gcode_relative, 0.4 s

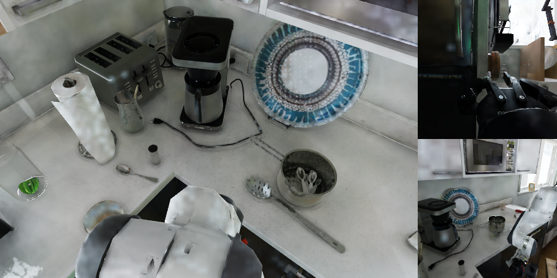R 368 225 25, 12 99 0, 0 0 100, 40. Camera 119 -63 823, 62 12 -78, 18 -98 0

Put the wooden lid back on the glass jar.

G91 G1 X1.1 Y11.0 Z0.7
